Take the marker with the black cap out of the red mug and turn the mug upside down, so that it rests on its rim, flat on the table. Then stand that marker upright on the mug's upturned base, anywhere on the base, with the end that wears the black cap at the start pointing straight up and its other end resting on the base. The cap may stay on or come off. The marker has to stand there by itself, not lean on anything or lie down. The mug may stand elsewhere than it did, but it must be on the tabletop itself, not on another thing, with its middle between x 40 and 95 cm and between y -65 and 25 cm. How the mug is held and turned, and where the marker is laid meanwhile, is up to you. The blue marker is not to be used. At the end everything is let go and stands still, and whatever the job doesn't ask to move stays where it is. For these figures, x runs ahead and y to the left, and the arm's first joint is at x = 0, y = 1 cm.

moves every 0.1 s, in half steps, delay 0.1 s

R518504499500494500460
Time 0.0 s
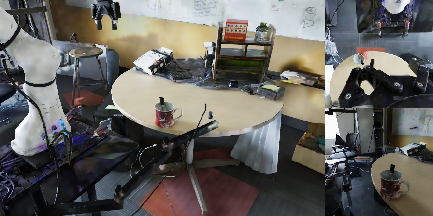C530 R447564518501599483421511561086e370493438

R536510497502488502460
R564522494504480502464
R586532491504474502473
R596540491504470502482
R596550491504468502492
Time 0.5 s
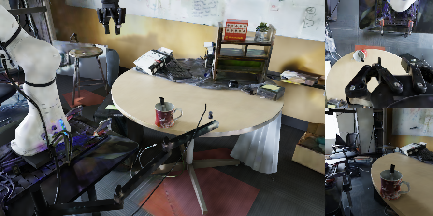C530 R455568517501599486415508553048e373492440

R594556493504468500500
R590560493504466500500
R568546494504474500500
R564550494504474500500
R566554494504472500500
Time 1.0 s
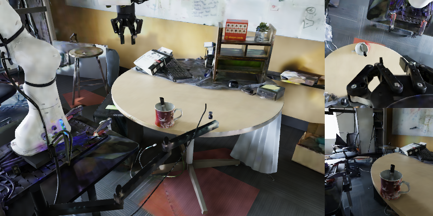C530 R469577516501599489408505538048e380489445

R572562492504468498500
R558552494504476498500
R558558494502474500500
R560562496504472500500
R566570494504468500500
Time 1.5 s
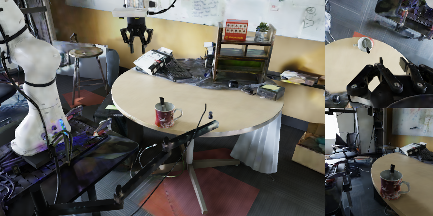C530 R481589514501600492402503522048e388487451

R552558496504474500500
R552562498504474500500
R552566502506472500500
R556574504506470500500
R544560505506476502500
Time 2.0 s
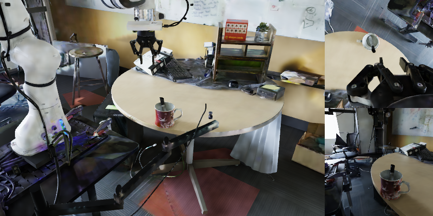C530 R491601512502600493400502506048e396487458

R542566507506476502500
R544570509508474502500
R550576509508470502500
R542562507506476502500
R540562507506478502500
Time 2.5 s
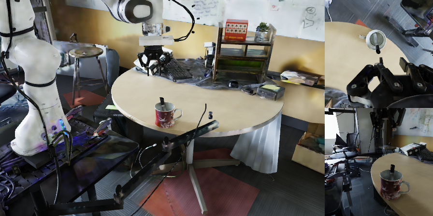C530 R496613511501600496400500492048e404488466

R538558509506480500500
R536556511506482500500
R534552509504484500500
R532544507504486498500
R528530507504490498500
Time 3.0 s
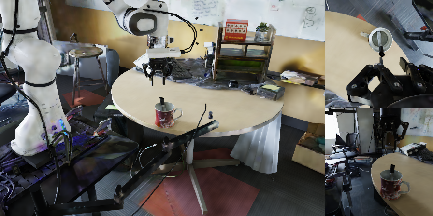C530 R500624512499600498402499481048e411490474

R524524505504492498500
R522518505504494498500
R520516505504494498500
R520516503
R520518503
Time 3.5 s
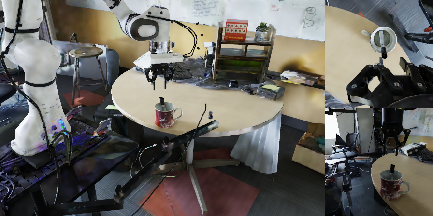C530 R501628512499600498402499478048e414491478

R520518503
R518512503
R518508503
R516502504
R516498504
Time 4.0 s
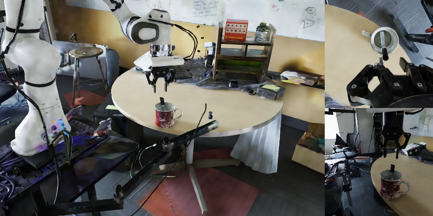C530 R501630512499600498403499478048e415492479

R514498504
R514498504
R512498502
R508500502
R504500502
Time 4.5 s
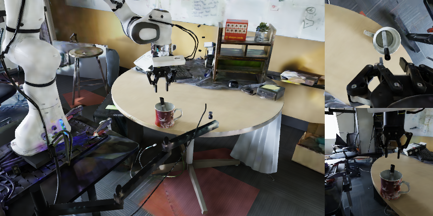C530 R503630512500600500403500477048e416492479

hold
hold
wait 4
R498508500500496500500
R498516500
R498536500500490500500
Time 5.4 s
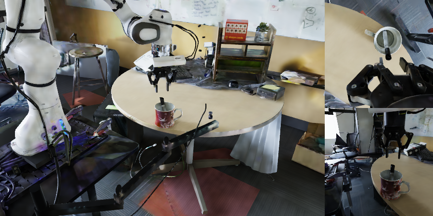C530 R504631513500600500403500476048e417493481

R496548500500488500500
R496548498500490500500
R494546498498490500500
R494538498498490500500
R494532498500492500500
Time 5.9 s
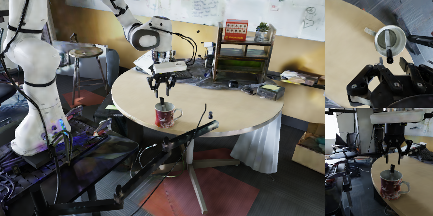C530 R503638513500600500405500470048e420495484

R496526498500492500500
R496522498500494500500
R496516498
R496516500500496500500
R496516500500494500500
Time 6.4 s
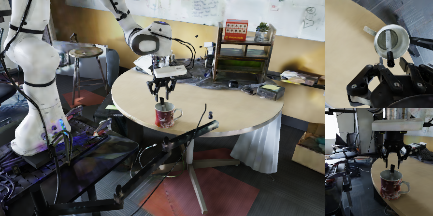C530 R503642513500600499406500467048e422497487

R496516500
R496512498
R498508498
hold
hold
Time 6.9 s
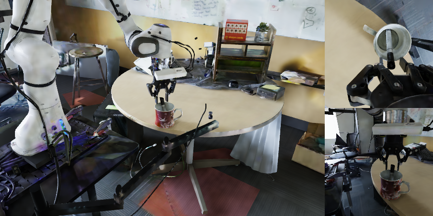C530 R503644513500600499406500465048e423498487

hold
hold
R498500500502500500460
R498500500502500500460
R498500500500500500460
R494494498500500500464
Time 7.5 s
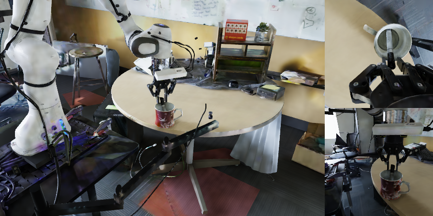C530 R503644513500600500406500465027e423498487

R494496498500500500473
R494496498500500500481
R494496498500500500482
R494496498500500500482
R494496498
R494496498
R494496498
R494496498
R494496498
R494496498
R496496498
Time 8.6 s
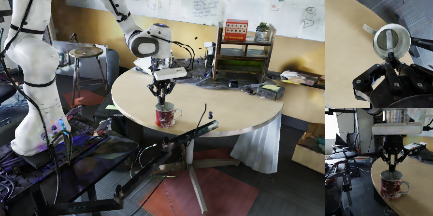C530 R503644513500600500406500465018e423497487

hold
R500482504
R500468508
R495432518
R487402524
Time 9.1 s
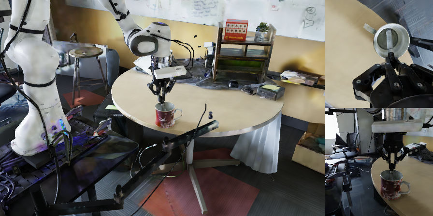C530 R503640514502600501407502464018e420495484

R479380531496500504490
R475370535496500502490
R473390543492492498490
R470416551486484492490
R466458561480476485490
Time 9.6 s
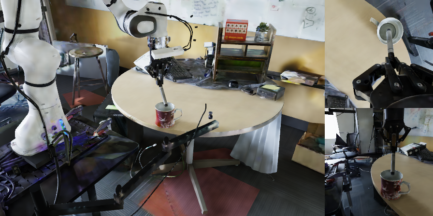C530 R500620522505600500409505459018e411490476

R460490571477472481490
R458516575475468479490
R462530575475466475490
R472540575477466473490
R478550573477466471490
